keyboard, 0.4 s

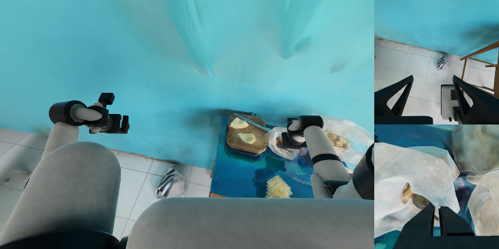R 506 614 450, 25 93 28, 95 -19 -23, 7. L -282 447 420, -1 82 58, 100 0 0, 89. Base. Camera 645, 0 72 70, 100 0 0

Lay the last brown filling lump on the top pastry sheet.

R> a1 r3 s2 x1
